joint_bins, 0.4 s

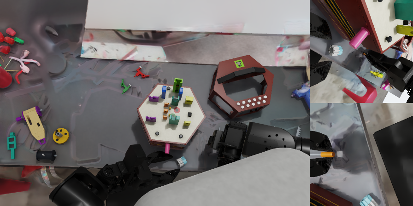R joints -44 -51 91 -115 54 6 70, 284 -163 13, 11 -4 -99, 34 94 0, 11. L joints 17 33 -32 -108 15 21 -31, 226 -11 25, 20 -83 -52, -86 -41 32, 46. Camera 151 56 914, 31 -2 -95, -5 -100 0

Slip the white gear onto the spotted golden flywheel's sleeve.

128 128 128 128 129 128 128 0 125 124 126 133 126 127 128 123
